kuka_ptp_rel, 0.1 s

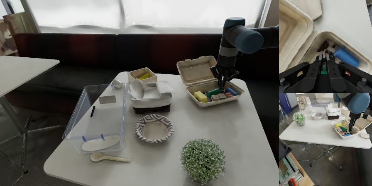R joints -230 -66 112 -137 -90 40, 452 -334 53, 0 0 -100, -100 0 0, 6. Camera 265 469 517, 57 -61 -55, -76 -64 -8

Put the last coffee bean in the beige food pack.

PTP_REL {A1 0.01, A2 -0.18, A3 0.10, A4 0.09, A5 0.00, A6 0.01}
GRIP(18.0)
